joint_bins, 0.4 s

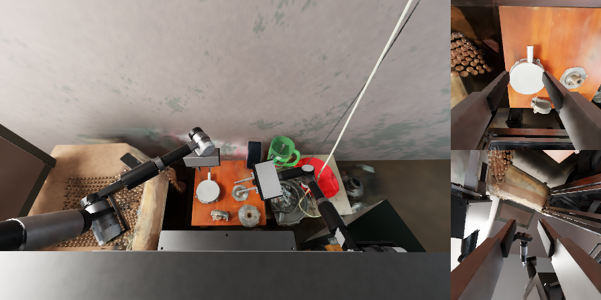R joints 113 -89 -91 -39 79 97 39, 434 -48 219, -21 97 -12, -90 -24 -36, 28. L joints -113 -97 146 -69 -14 88 -57, 545 104 145, 1 0 -100, 4 -100 0, 42. Torso joints 231. Base. Camera 146 0 978, 52 1 -85, 0 -100 -1

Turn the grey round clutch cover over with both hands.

done
